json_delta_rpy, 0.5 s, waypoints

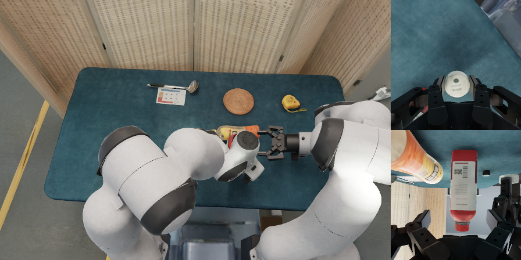R 412 -184 135, 7 96 -28, -100 7 -2, 85. L 294 -91 76, 0 -1 -100, -75 66 0, 37. Camera -45 59 1135, 45 2 -89, 6 -100 1

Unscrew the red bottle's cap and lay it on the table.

{"right": {"position": {"x": -9.3, "y": -3.7, "z": 17.0}, "rotation": {"roll": 0.4, "pitch": 1.5, "yaw": 1.8}, "grip": 0.99}, "left": {"position": {"x": 9.8, "y": -1.1, "z": -39.3}, "rotation": {"roll": 0.4, "pitch": -0.3, "yaw": -5.5}, "grip": 0.00}}
